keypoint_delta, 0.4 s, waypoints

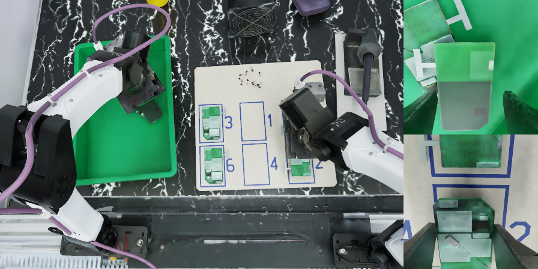R 161 812 216, -4 93 36, 100 4 3, 43. L -211 813 353, -15 94 31, 85 -3 53, 51. Camera 850, -8 95 30, 100 8 0

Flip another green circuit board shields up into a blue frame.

R498510500522505491494502489 L499508499504503499496501494
